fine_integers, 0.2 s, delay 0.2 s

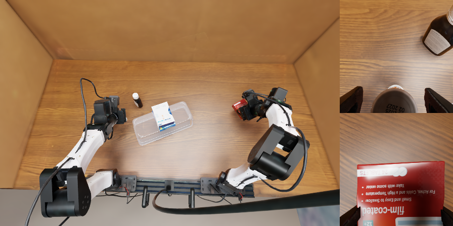R 366 -378 99, 46 20 -86, 48 -88 5, 64. L 332 265 109, 65 3 -76, 4 -100 0, 58. Camera -8 -21 874, 41 3 -91, 3 -100 -2
36567,-37777,9869,-28629,-7494,-7869,6365,33229,26461,10856,-29326,-522,-10779,5773

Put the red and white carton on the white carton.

34088,-32309,12065,-28571,-6935,-7352,6048,33229,26458,10858,-29319,-532,-10786,5812
